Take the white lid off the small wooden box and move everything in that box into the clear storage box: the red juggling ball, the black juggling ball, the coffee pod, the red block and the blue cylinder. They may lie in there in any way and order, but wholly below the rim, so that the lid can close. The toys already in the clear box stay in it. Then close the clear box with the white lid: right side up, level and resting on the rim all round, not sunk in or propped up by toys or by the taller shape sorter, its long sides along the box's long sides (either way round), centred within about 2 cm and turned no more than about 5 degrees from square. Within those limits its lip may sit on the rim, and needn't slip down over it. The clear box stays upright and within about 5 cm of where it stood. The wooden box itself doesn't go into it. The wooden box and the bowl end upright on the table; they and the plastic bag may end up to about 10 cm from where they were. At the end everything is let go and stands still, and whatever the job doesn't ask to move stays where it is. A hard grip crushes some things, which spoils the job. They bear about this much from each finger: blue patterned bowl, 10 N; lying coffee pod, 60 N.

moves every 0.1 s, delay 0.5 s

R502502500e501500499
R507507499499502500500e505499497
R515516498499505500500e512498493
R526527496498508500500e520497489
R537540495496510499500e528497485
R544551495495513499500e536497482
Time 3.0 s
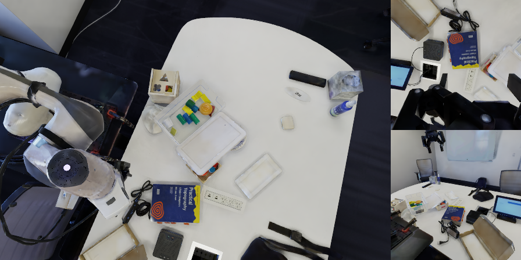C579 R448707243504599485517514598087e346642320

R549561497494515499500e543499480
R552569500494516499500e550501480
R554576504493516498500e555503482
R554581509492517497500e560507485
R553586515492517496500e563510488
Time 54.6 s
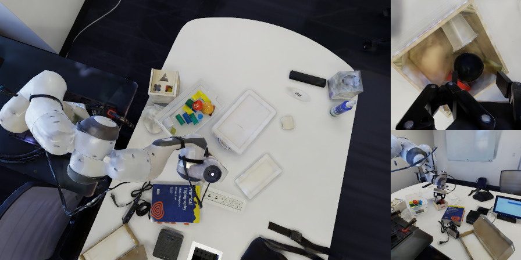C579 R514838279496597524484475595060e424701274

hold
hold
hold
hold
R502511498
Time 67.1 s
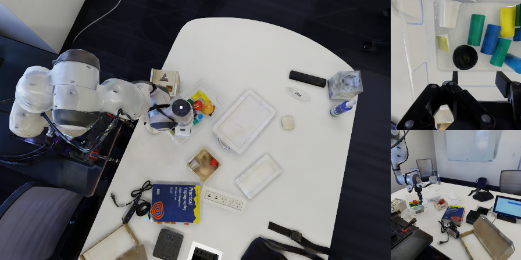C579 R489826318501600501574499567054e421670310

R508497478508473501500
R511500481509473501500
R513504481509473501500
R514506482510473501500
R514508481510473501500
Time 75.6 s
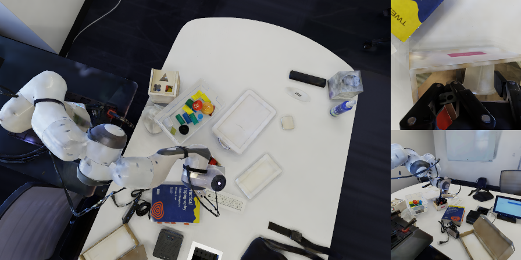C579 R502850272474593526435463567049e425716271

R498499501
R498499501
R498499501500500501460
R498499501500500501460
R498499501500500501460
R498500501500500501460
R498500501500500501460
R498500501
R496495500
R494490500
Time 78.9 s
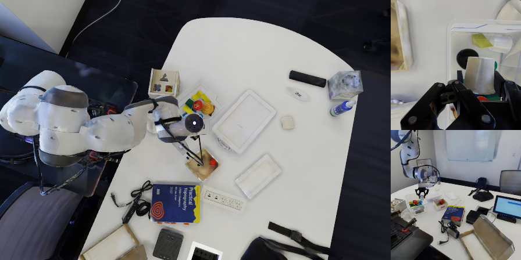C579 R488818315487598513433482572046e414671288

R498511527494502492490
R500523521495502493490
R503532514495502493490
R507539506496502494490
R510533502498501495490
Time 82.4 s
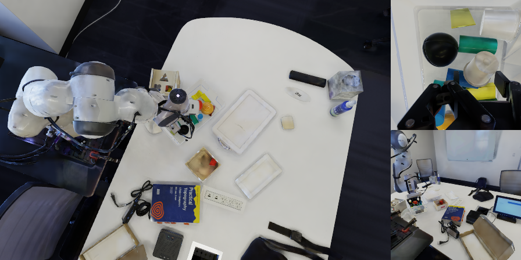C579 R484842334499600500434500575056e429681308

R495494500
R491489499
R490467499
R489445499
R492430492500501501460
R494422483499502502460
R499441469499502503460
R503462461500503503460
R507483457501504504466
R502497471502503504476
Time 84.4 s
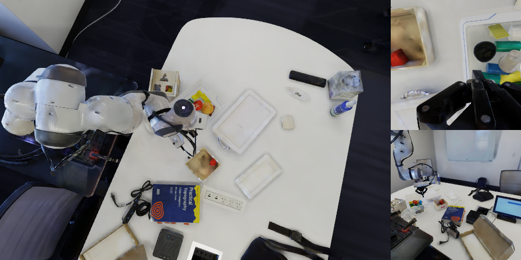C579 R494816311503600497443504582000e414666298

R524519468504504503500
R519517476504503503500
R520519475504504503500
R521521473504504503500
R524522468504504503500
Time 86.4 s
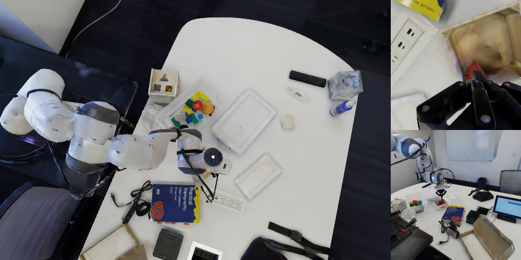C579 R520832268502600496461504592000e426694282

R496508504504499503500
R496506505504499503500
R496506505504499503500
R496506505504499503500
R496506505504499503500
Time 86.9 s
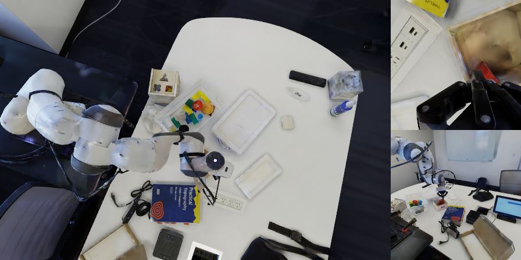C579 R522835266502600497461504592000e427698281

R496506505504499503500
R497505504503499502500
R499505503
R501504502
R501503501
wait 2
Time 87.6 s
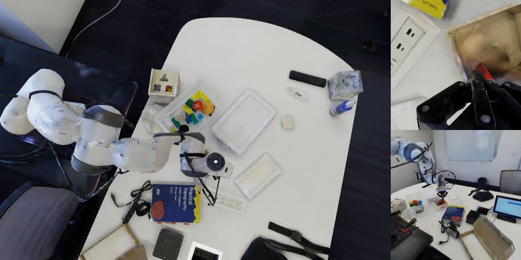C579 R520836266500600499461501592000e427699281

hold
hold
hold
hold
hold
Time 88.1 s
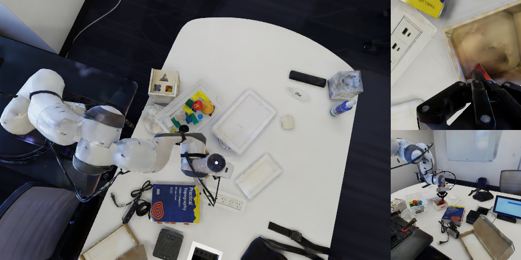C579 R520837267499600500460500592000e428700281

R500508500
R500516499
R500516499
R502520498
R505519497
R507518497
R509516497
R510513497
R511512496
R510510496
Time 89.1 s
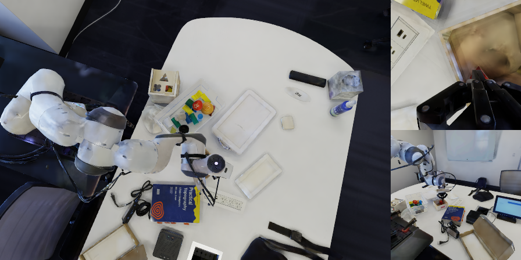C579 R520841267498600501461498592000e429703281

R508507496
R505505497
R501502498
R498500499
R498499499499500500515
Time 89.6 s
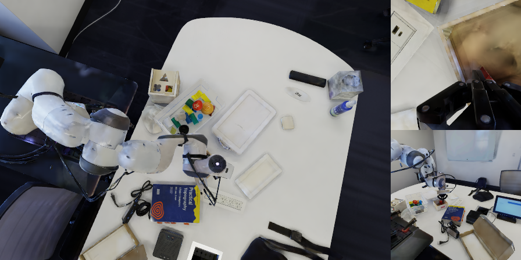C579 R522846267499600501461499592000e430708281

R498499499499500500515
R498499499499500500512
R498499499
R498499498
R498499498
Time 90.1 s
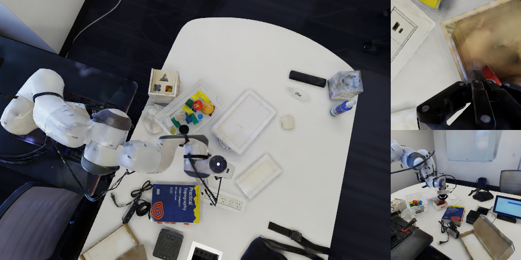C579 R523846267499600501461499592002e430709281

R498499499
R498499499
hold
hold
hold
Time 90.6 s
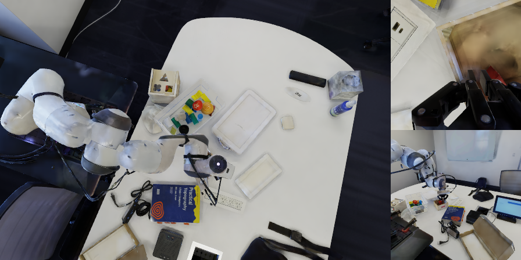C579 R523846267499600501461499592014e430709281

hold
hold
hold
hold
hold
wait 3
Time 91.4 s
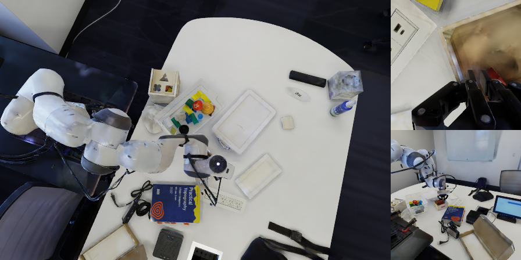C579 R522846266499600500461500592014e430709282

hold
hold
R497495501
R493490502
R493482502
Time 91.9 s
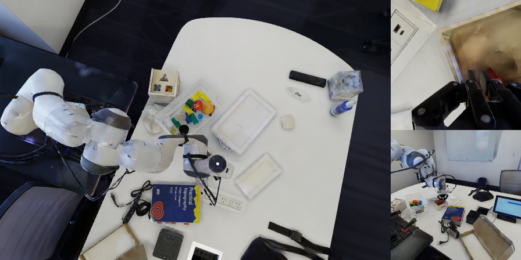C579 R522846267499600500461500592014e430708282

R494476501
R496471500
R496469500
R495478504501492501530
R495487508502485501530
R494495511502478502527
R495500511502475502518
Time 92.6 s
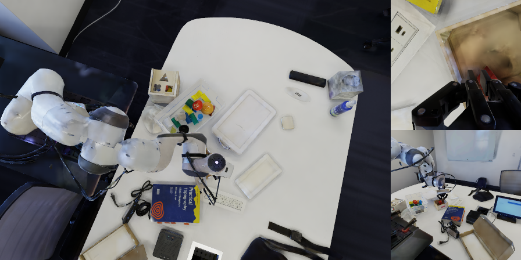C579 R522842267500600499461501592014e430705282

R496501510502473502509
R498501510502472502500
R499501509502472502500
R499501509502472502500
R499502509502472502500
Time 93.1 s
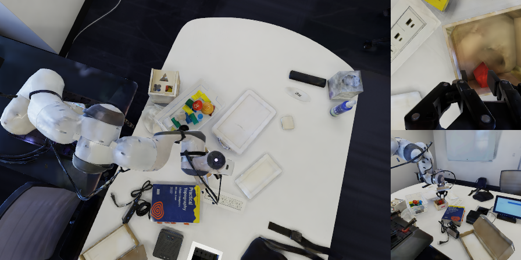C579 R521836269501600498448502585044e428699282

R499502509502472502500
R499502506502480502500
R500503503502487502500
R500503501502493502500
R500503500502496502500
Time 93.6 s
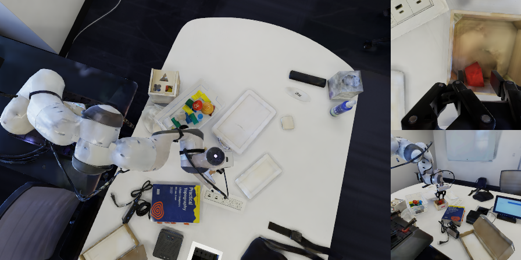C579 R521836272501600498423502564044e427699281

R500503500502497502500
R500503500502497502500
R502502499502498501500
R503502498
R505502498
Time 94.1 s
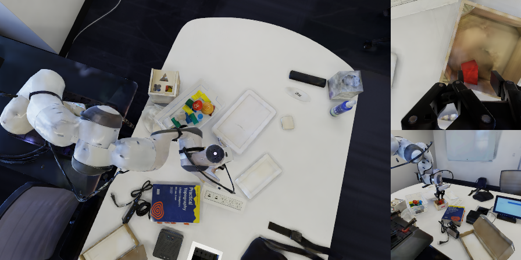C579 R521836274501600498415502552044e427699280

R505502499
R504501500
R503501501
hold
hold
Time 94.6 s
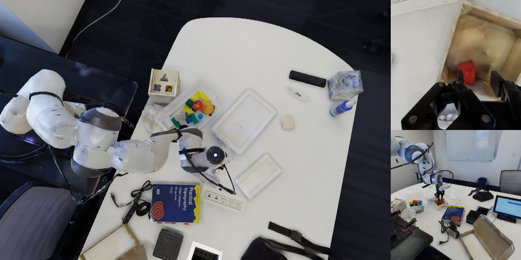C579 R520836273499600500413499550044e426699279

hold
hold
R502507500
R504515499
R504515498
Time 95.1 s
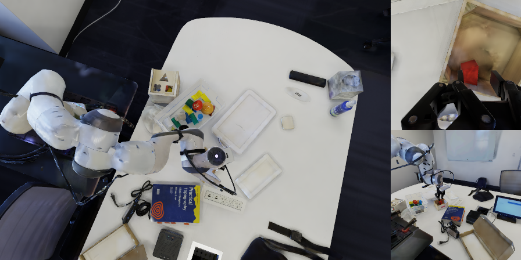C579 R521837273500600500413500550044e427701279

R504519497
R504520496
R504518496
R504517496
R503514496
R503513496
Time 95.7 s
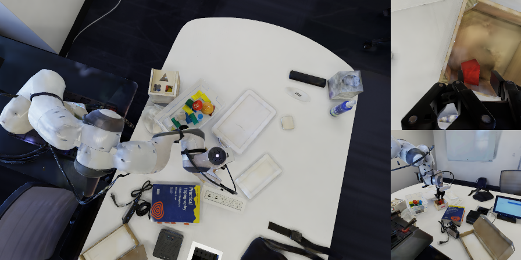C579 R522840274499600501413499550044e428703279

R503511497
R501507497
R499504498
R499501498
R500500498
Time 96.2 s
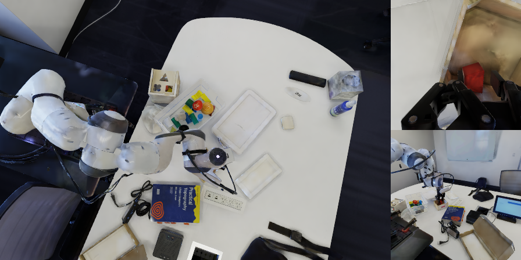C579 R522845274499600501413498550044e429708279

R500500498
R500500498
R500500498
R500500498
hold
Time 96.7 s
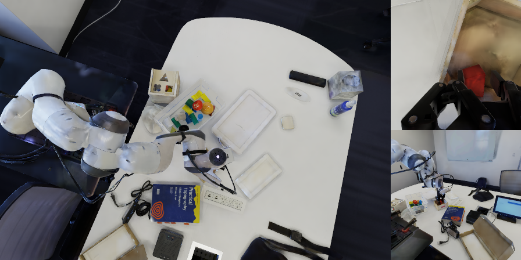C579 R522847274498600501413498550044e429710280

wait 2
R498499501
R497499501
R497499501
R497498501
R498497500
R499497500
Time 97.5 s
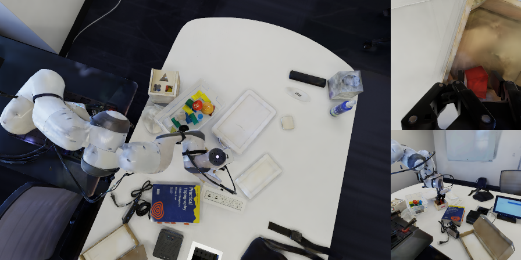C579 R523847273500600500413500550044e430710280

R499497500
hold
hold
hold
hold
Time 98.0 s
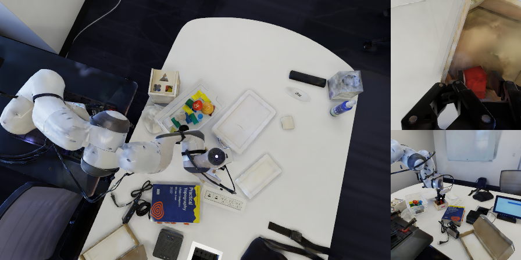C579 R522847274500600500413500549044e430709280

hold
hold
R500501500500500500460
R500501500500500500460
R500501500500500500460
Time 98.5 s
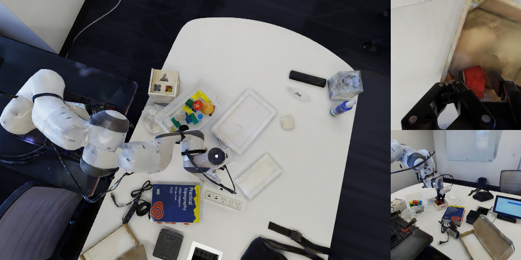C579 R522847274500600499413500549044e429708280

R500501500500500500468
R500501500500500500470
R500501500500500500470
R500501500500500500470
hold
hold
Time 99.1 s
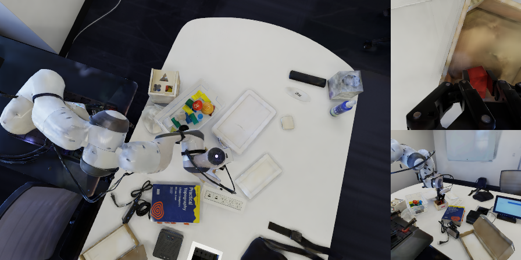C579 R522847274500600499413500550030e429708280

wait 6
R495496500
R490491499
R488469500
R489447500
R489430509
R487421519500501500490
R478427539501504501490
R469436555501507503490
R466452559501507504490
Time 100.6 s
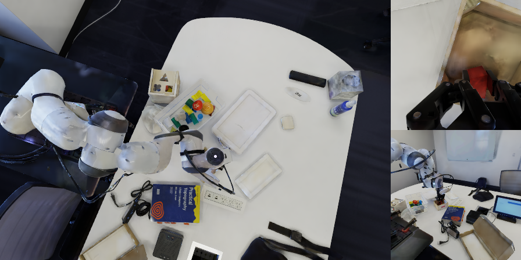C579 R520844273500600500413500550030e428703280

R467464556500507504490
R470471550500507503490
R478478536500505502490
R482483536500505501490
R484486538500506500490
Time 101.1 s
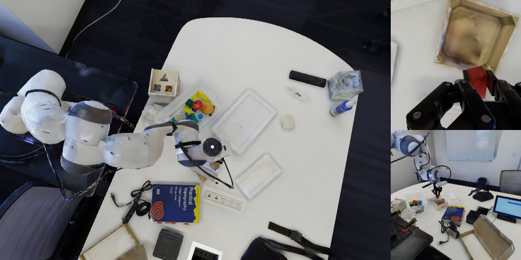C579 R517821285502600500416502554030e422686283

R485488545501506499490
R488489539501505499490
R488489540501505499490
R488489541500506499490
R487489545500506499490
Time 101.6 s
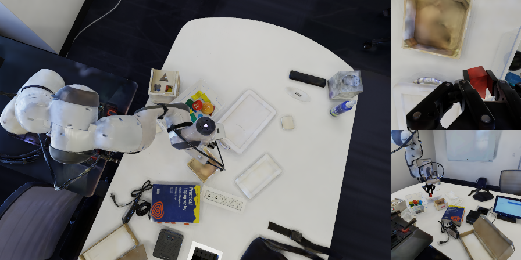C579 R508816299498600499420499560030e419676289

R490490538500505499490
R490494538500505498490
R491499538500506498490
R489504541500506498490
R493503531500504499490
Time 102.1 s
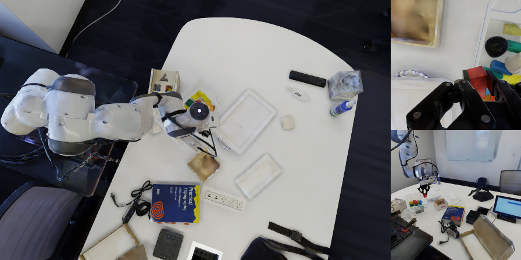C579 R503816314498600500424499565030e419672295

R498514521499503499490
R503525512499503498490
R506536508499503498490
R507534507
R510535507500501499490
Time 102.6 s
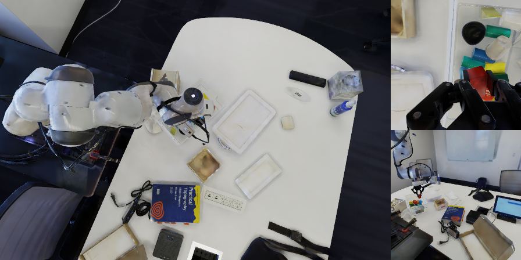C579 R497818329498600501429498570030e420671301

R515532505500501498490
R518529504
R519526504
R518522504
R518519504499500498490
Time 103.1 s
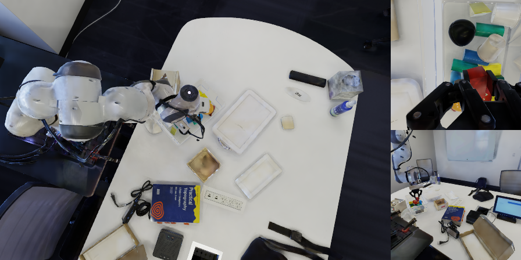C579 R494827332498600500432498573030e423675304

R517515504
R517514504
R516512504
R516509504
R515506503
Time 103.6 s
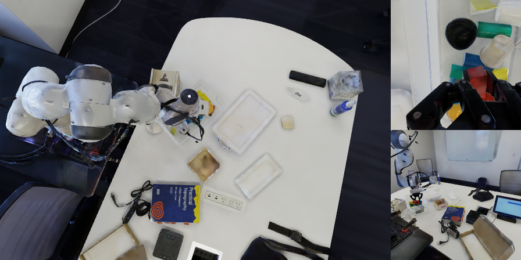C579 R494836332497600501434498575030e428681305

R513502503499499498515
R510500502499499498515
R510500502499499498515
R510500502499498498509
R510500503
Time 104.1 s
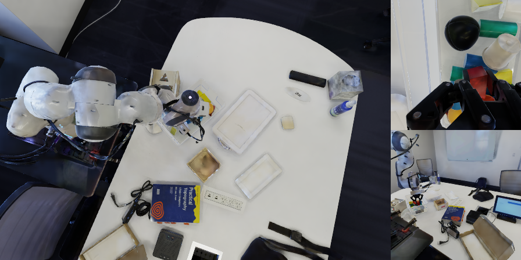C579 R494839332498600501434498575030e430684305

R510500503
R510500503
R510500503
R509500503
R508500502
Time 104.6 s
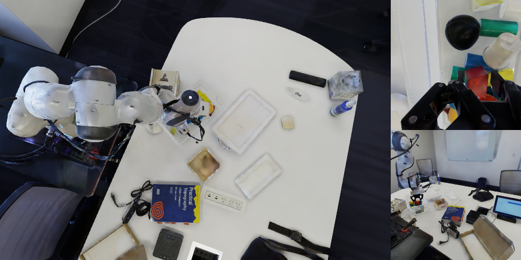C579 R495839332498600501435498576045e430684305

R505501501
R502502500
R500503499
R499502499
hold
hold
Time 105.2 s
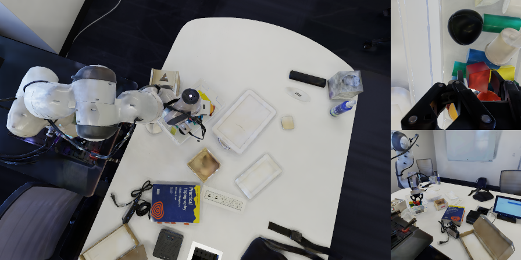C579 R497839333500600500433500574045e430684306

hold
hold
R496494499
R492489499
R491466499
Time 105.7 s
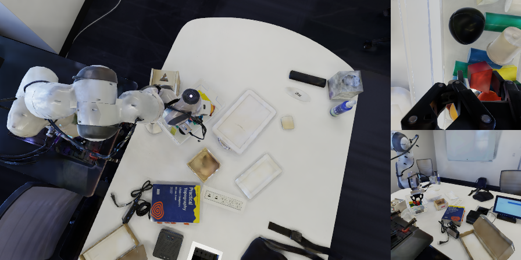C579 R497840333499600500433500574045e429683306

R490442499
R496431494499507500507
R499428487498514502507
R503445482498521503505
R506464481498524503500
R509483482498526504500
R514494483498527504500
R520500482498528503500
R524502485499528503500
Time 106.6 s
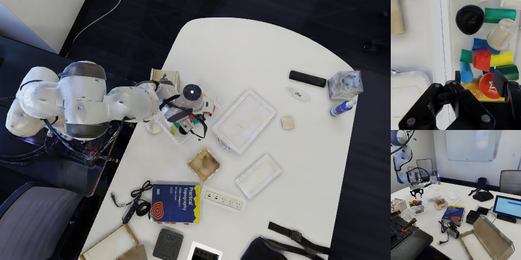C579 R503822330503600498441503581052e425676305

R526505486499528503500
R527506487499528503500
R528508486499528503500
R528510487499529503500
R529512487499529503500
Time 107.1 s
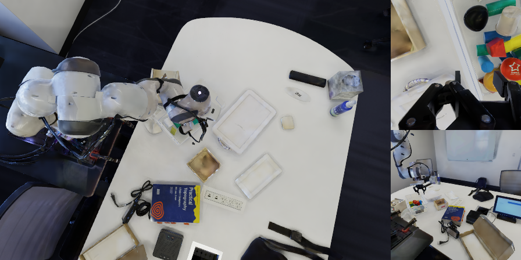C579 R508817323502600495467506594052e423673306

R529514487499528503500
R529516487499528503500
R529517488499528503500
R529518488499528503500
R530519488500528503500
